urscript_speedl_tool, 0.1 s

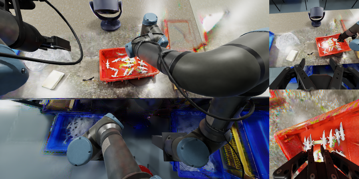R 54 686 555, -7 100 2, -22 0 -98, 29. L -297 325 303, 1 86 50, 100 1 -4, 88. Camera 753, 0 93 37, 100 0 0

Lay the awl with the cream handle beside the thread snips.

speedl(in_tool([0.003, 0.009, -0.002, -0.01, 0.10, 0.00]), a=5) # right
rq_move(172) # right
speedl(in_tool([0.000, 0.000, 0.000, 0.00, 0.00, 0.00]), a=5) # left
rq_move(0) # left
